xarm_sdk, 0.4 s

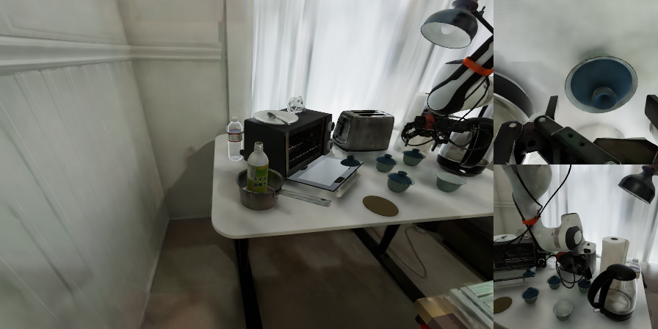R 576 -179 85, 14 -19 -97, 71 70 -3, 83. Camera -75 690 433, 86 -16 -48, -17 -98 1
arm.set_servo_cartesian([576.1, -178.6, 84.9, -178.1, 13.6, 135.3])
arm.set_gripper_position(844)

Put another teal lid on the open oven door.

arm.set_servo_cartesian([582.1, -179.5, 76.4, -179.8, 14.2, 135.3])
arm.set_gripper_position(850)
